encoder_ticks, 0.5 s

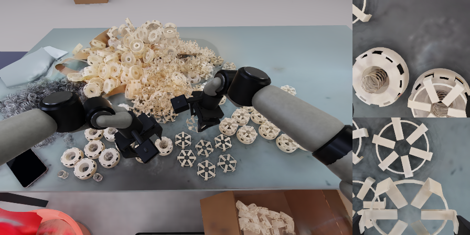R joints -38 24 -42 -83 -29 17 -82, 514 -73 96, -9 24 -97, 96 26 -3, 62. L joints -39 43 -52 -93 -26 -23 -68, 433 83 91, -9 -31 -95, -59 78 -20, 78. Camera 228 0 538, 57 -1 -82, -2 -100 0
1620,2323,1573,1101,1724,2246,1110,62,1599,2534,1457,996,1755,1784,1279,78

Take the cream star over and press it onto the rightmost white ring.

1782,2499,1727,890,2073,2376,1122,56,1698,2552,1533,1046,2029,1657,1339,79
